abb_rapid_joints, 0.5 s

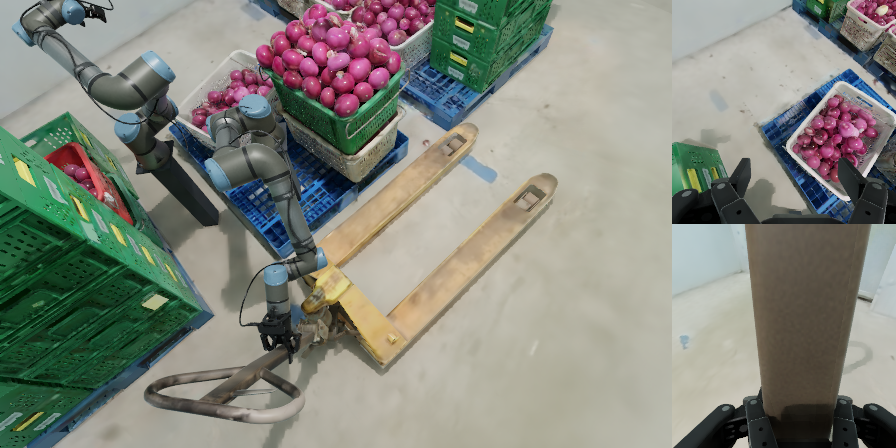R joints -255 -154 -67 3 73 19, -963 -307 530, -81 11 -57, 18 98 -7, 53. L joints -45 -54 -109 -85 71 40, 376 330 940, 50 0 -87, 1 -100 0, 88. Camera -1166 -642 1894, 45 7 -89, -9 -99 -12
T_ROB_R: MoveAbsJ [-255.0,-153.8,-67.3,2.9,73.0,18.5], vmax, fine, tool0;
T_ROB_R: g_MoveTo 53.3;
T_ROB_L: MoveAbsJ [-45.4,-53.7,-109.1,-85.3,71.2,39.8], vmax, fine, tool0;
T_ROB_L: g_MoveTo 87.5;

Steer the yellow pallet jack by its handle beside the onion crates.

T_ROB_R: MoveAbsJ [-254.5,-154.2,-67.7,5.1,78.9,14.2], vmax, fine, tool0;
T_ROB_R: g_MoveTo 12.5;
T_ROB_L: g_MoveTo 87.6;
